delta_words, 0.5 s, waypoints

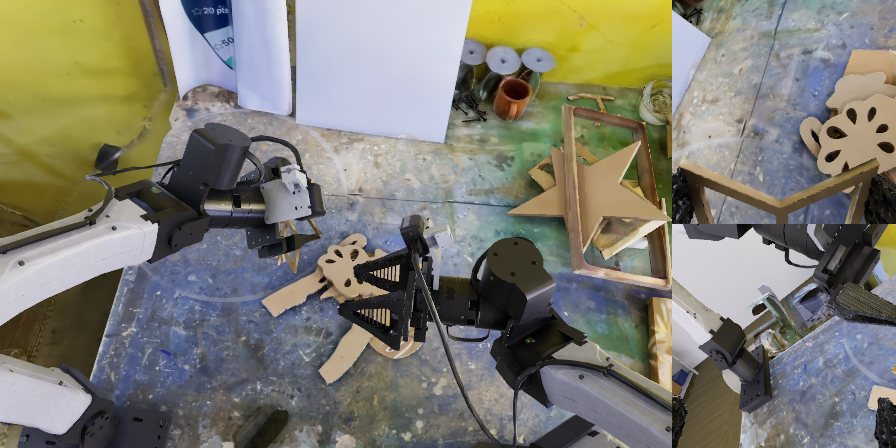R 25 632 250, -98 12 16, 20 61 77, 93. L -41 685 393, 72 62 32, 14 32 -94, 81. Camera 834, 0 88 48, 100 0 0

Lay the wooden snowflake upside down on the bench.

R up 1 near 1 tipaway 0 open 1 L left 36 down 54 near 2 tipnear 3 cw 5 tipleft 27 close 40
